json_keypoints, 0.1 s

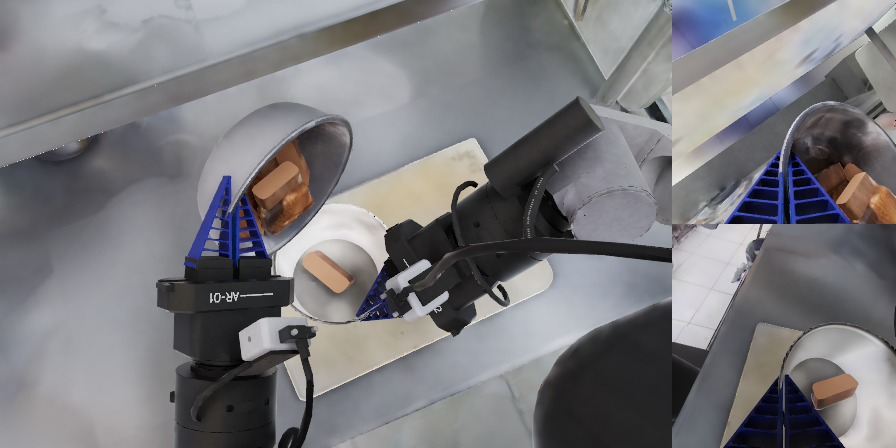R 270 20 87, -5 77 -64, 96 21 17, 4. L 386 105 264, 84 -40 37, -14 -81 -56, 7. Camera 149 104 777, 31 -13 -94, -38 -93 0
{"right": {"points": [277.1, -72.1, 163.1, 258.9, 17.6, 84.6, 282.1, 22.7, 88.8]}, "left": {"points": [286.1, 153.7, 218.8, 384.5, 94.4, 256.2, 388.3, 116.6, 271.5]}}

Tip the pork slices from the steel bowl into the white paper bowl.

{"right": {"points": [277.0, -72.2, 163.0, 260.1, 17.9, 84.8, 280.9, 22.4, 88.5]}, "left": {"points": [278.5, 150.0, 213.8, 374.7, 92.6, 257.7, 376.8, 108.5, 269.6]}}
